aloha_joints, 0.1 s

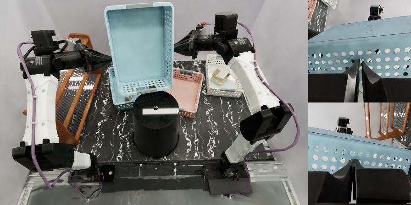R joints 13 93 107 -35 -54 78, 340 -52 441, 32 92 -23, -16 -19 -97, 0. L joints 7 76 97 -55 61 -70, 283 173 446, 52 -81 -26, 29 -12 95, 0. Camera -199 21 864, 57 0 -82, -2 -100 -1
[0.127, 1.334, 1.691, -0.955, 1.073, -1.216, 0.00, 0.234, 1.627, 1.862, -0.611, -0.948, 1.356, 0.00]

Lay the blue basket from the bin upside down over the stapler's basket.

[0.129, 1.366, 1.708, -0.665, 1.095, -0.945, 0.00, 0.310, 1.701, 1.935, -0.303, -1.012, 1.103, 0.00]
